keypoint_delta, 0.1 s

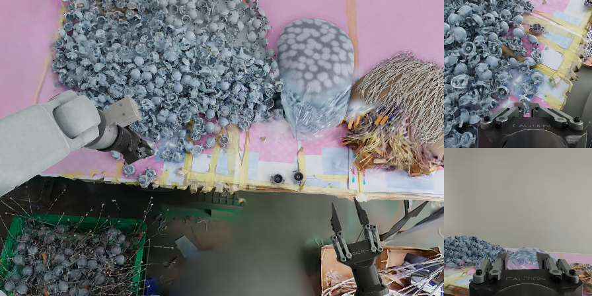R 254 1066 283, -25 -17 95, 97 -5 25, 47. L -162 1114 418, 34 93 15, 38 0 -93, 11. Camera 1156, 0 93 36, 100 0 0

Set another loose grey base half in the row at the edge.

R500500500496500499505500501 L505497495496500511503500491
